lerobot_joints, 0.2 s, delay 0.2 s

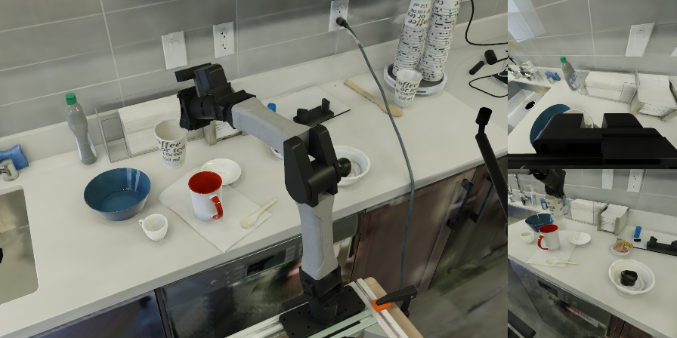R joints 12 101 96 -20 -8 4, 503 136 217, 84 32 -44, 30 -95 -13, 4. Camera -475 401 921, 68 -33 -65, -44 -90 -1
{"j1.pos": 12.1, "j2.pos": 101.3, "j3.pos": 95.7, "j4.pos": -20.4, "j5.pos": -8.2, "j6.pos": 4.4, "grip.pos": 6}

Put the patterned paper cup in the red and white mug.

{"j1.pos": 10.7, "j2.pos": 87.2, "j3.pos": 88.7, "j4.pos": -22.4, "j5.pos": -8.8, "j6.pos": 3.6, "grip.pos": 4}
